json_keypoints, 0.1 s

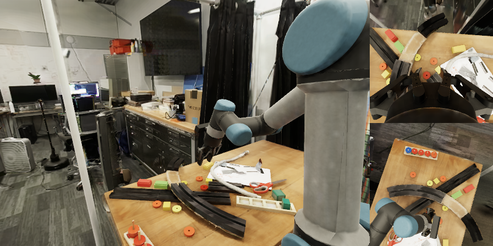R 560 -58 129, 37 1 -93, -4 -100 -3, 52. Camera 17 527 516, 73 -63 -25, -66 -75 -3
{"arm": {"points": [515.4, -58.5, 240.4, 561.2, -21.4, 129.8, 558.0, -93.6, 127.9]}}

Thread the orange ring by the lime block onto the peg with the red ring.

{"arm": {"points": [545.7, -69.9, 187.4, 592.7, -29.3, 78.6, 598.1, -101.1, 78.0]}}
